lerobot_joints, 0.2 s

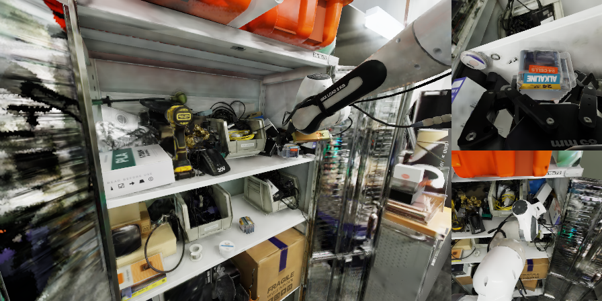R joints -2 14 -12 -104 -12 152 17, 735 -180 361, 52 -26 -81, 35 93 -7, 76. Camera 166 448 529, 86 -46 -22, -47 -88 1
{"j1.pos": -1.5, "j2.pos": 13.6, "j3.pos": -11.9, "j4.pos": -104.3, "j5.pos": -12.3, "j6.pos": 152.4, "j7.pos": 16.6, "grip.pos": 87}

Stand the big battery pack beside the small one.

{"j1.pos": -1.5, "j2.pos": 13.2, "j3.pos": -11.9, "j4.pos": -103.5, "j5.pos": -12.4, "j6.pos": 152.8, "j7.pos": 16.8, "grip.pos": 40}
